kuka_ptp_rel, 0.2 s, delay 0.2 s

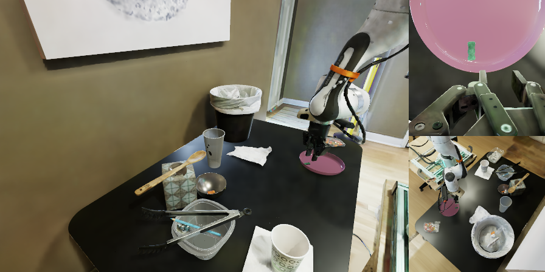R joints -34 21 -1 -147 0 169 -89, 362 -254 76, 1 -2 -100, -80 60 -2, 36. Camera 224 581 567, 60 -65 -47, -75 -66 -3

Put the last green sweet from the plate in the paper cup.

PTP_REL {A1 -0.63, A2 0.81, A3 0.09, A4 1.22, A5 -0.34, A6 -0.67, A7 -0.55}
GRIP(36.1)
